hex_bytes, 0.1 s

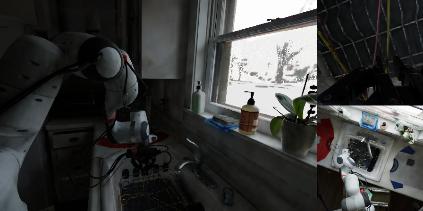R -56 538 728, 12 99 -3, -99 13 4, 23. Camera 517, 1 22 98, 100 -3 0

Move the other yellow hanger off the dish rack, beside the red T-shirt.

80080280A800800800BC0
